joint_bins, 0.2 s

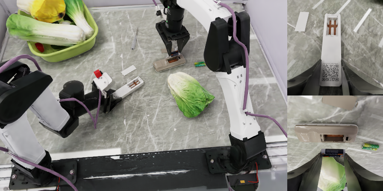R joints 19 141 133 -81 0 3, 421 -152 75, 2 1 -100, 30 -95 0, 43. L joints -32 105 13 73 23 7, 264 77 23, 55 -79 -29, -82 -57 0, 35. Camera -130 9 715, 48 -4 -87, -8 -100 0

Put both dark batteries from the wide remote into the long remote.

128 128 128 128 128 128 108 128 128 128 128 128 128 59
